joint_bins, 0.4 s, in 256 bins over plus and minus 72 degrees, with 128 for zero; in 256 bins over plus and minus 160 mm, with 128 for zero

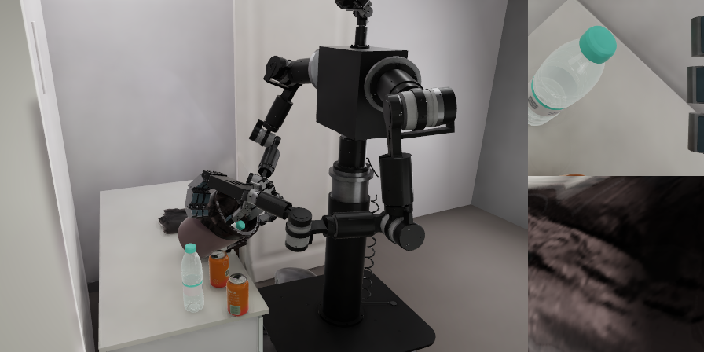R joints 108 -64 -144 -63 9 -48 -33, 368 -25 159, 78 -1 -63, -57 -42 -71, 12, tips -114 -68 128, -102 -103 126, -66 -105 120, -46 -126 113. L joints -79 -76 -103 98 -109 -44 -62, 527 138 265, 31 1 -95, 93 -23 30, 59, tips -111 60 135, -120 127 137, -95 146 135, -71 165 128. Torso joints 70. Base. Camera 791 1319 842, -31 -89 -34, -94 33 0

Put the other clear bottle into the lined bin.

128 128 128 128 128 128 128 25 128 128 128 128 128 128 128 128 128 128 128 128 106 137 129 132 195 133 50 129 128 128 128 128 128 128 128 128 128 128 128 128 128 128 128 128
